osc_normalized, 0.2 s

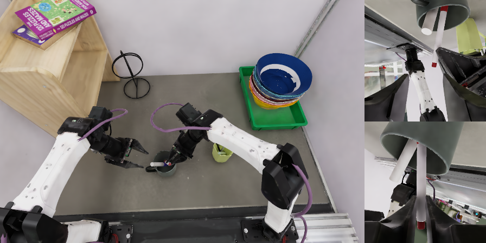R 237 50 137, -19 54 -82, -53 -76 -38, 10. L 230 148 189, -7 -53 -85, 93 -34 13, 42. Camera 12 7 834, 49 -1 -87, -3 -100 -1

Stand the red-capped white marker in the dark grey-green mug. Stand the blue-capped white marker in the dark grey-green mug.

[-0.002, -0.001, -0.009, 0.000, 0.000, 0.000, 1.00, -0.002, 0.001, 0.001, 0.000, -0.005, -0.004, 0.01]
